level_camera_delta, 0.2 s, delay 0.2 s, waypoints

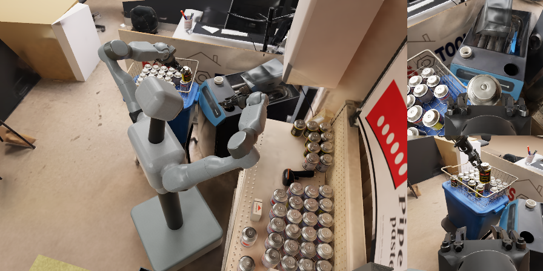R 109 1121 1094, -50 62 61, 77 0 63, 52. L -125 1222 1466, 47 81 35, 60 0 -80, 65. Camera 1267, 0 80 60, 100 0 0

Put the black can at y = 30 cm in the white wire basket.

R501500499500500500499 L465562603498450503459
